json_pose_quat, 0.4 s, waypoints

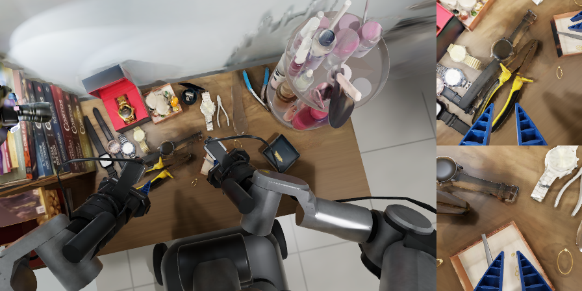R 318 -68 26, 43 25 -86, 50 -87 0, 15. L 294 138 113, 38 -32 -87, -64 -77 0, 25. Camera 261 -54 862, 11 -2 -99, -20 -98 0
{"right": {"position": [0.318, -0.068, 0.026], "rotation": [0.069, -0.933, -0.250, -0.251], "gripper": 0.015}, "left": {"position": [0.294, 0.138, 0.113], "rotation": [0.087, 0.908, -0.331, 0.242], "gripper": 0.025}}

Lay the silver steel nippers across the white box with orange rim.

{"right": {"position": [0.318, -0.069, 0.048], "rotation": [0.068, -0.932, -0.251, -0.251], "gripper": 0.039}, "left": {"position": [0.293, 0.138, 0.113], "gripper": 0.024}}
